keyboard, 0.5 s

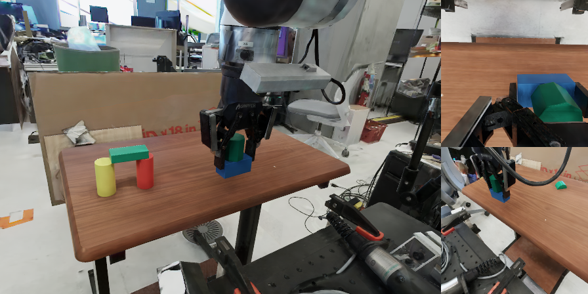R 44 209 423, 1 100 1, -83 1 -56, 59. Camera 273, 4 40 92, 100 -9 0

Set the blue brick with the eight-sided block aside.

> d3 f16 w1 x40
